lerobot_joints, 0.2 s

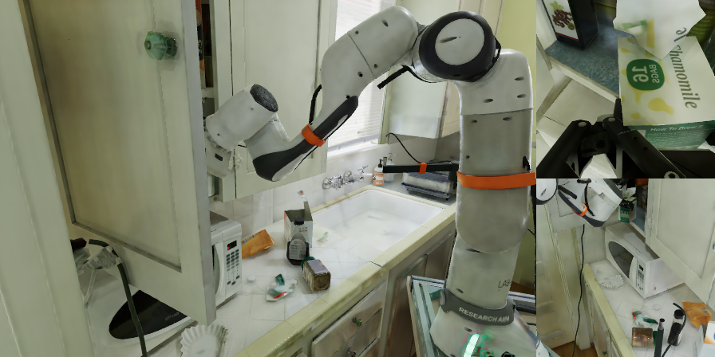R joints -22 9 24 -117 -68 177 -115, 726 94 449, 80 3 -60, 4 -100 0, 62. Camera 251 682 684, 30 -91 -30, -95 -31 0
{"j1.pos": -21.9, "j2.pos": 8.6, "j3.pos": 24.1, "j4.pos": -116.8, "j5.pos": -68.3, "j6.pos": 177.4, "j7.pos": -115.4, "grip.pos": 74}

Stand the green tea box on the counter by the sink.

{"j1.pos": -22.1, "j2.pos": -1.9, "j3.pos": 22.4, "j4.pos": -126.0, "j5.pos": -73.1, "j6.pos": 175.9, "j7.pos": -104.4, "grip.pos": 28}
